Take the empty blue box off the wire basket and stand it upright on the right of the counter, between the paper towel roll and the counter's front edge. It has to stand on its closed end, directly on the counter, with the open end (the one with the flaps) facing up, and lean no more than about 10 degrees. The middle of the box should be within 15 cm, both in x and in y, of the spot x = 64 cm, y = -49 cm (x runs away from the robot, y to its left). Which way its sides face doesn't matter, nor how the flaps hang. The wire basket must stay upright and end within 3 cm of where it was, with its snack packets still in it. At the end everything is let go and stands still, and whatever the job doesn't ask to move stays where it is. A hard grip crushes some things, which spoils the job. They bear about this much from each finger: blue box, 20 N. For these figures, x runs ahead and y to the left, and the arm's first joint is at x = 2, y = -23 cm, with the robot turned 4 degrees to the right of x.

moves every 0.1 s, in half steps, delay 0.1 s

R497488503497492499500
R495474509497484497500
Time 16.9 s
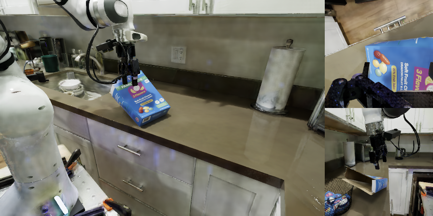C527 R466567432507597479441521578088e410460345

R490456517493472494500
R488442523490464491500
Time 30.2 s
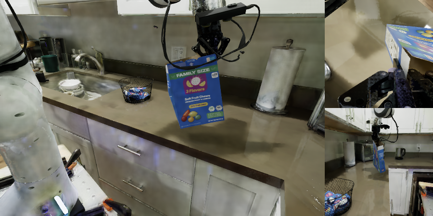C527 R547541409523597498403522489003e430461349

R601540495514514518496
R601544495515514519496
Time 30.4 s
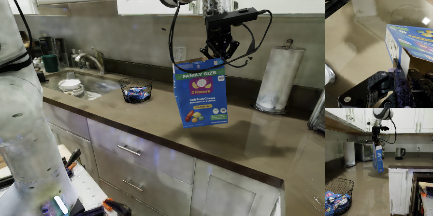C527 R553543407519598502402519496003e435462351

R599546495515512519496
R594544495513512518496
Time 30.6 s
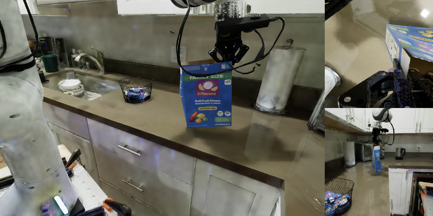C527 R559546405516599506401516503003e440464353

R584540497512508517496
R573536502509506516496
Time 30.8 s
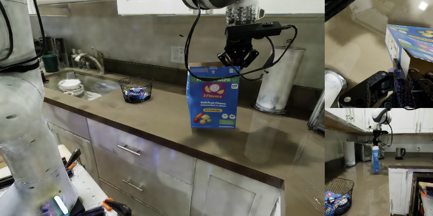C527 R566549403513599510401512509003e446466354

R553528507506502513496
R545524508505500511496
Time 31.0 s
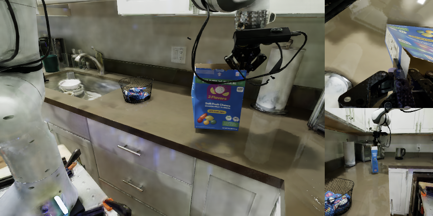C527 R570551402511599513401509513003e450468355

R538520507505498511496
R534518507503498512496
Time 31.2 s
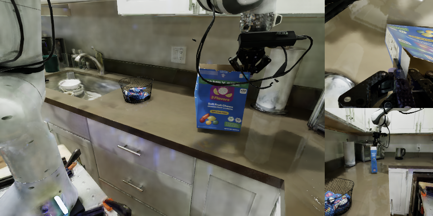C527 R573552402510598515402507516003e453469356

R530518504502496510496
R523522507501494508496
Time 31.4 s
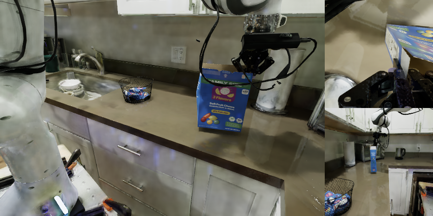C527 R575552401508598516402505518003e455470356

R516528511499492507496
R510532513498492505496
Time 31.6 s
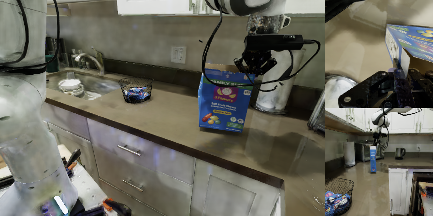C527 R576553401508598517402504519003e457471356

R508526514498490505496
R508524514497490503496
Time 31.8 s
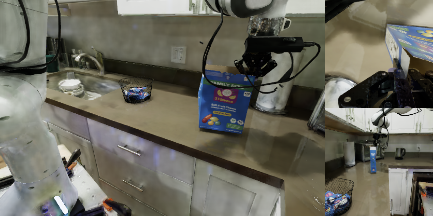C527 R576554401507598517402504519003e457472356

R508522514497490503496
R508520514499490503496
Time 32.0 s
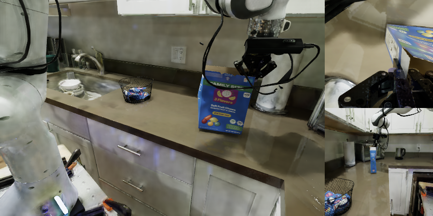C527 R576555401507598517402503519003e458472356

R508518514499492503496
R508516514499492503496
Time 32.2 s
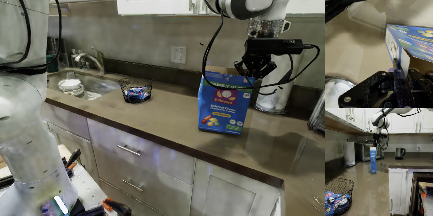C527 R576555401506598517402503519003e458472356

R508516514499492503496
R510516513499492503496
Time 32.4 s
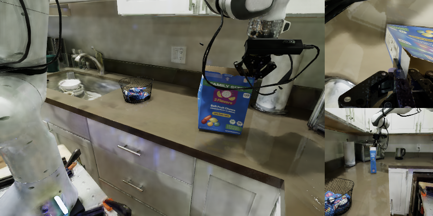C527 R576555401506598517402503519003e458472356

R508514512499492503496
R507508510498494501496
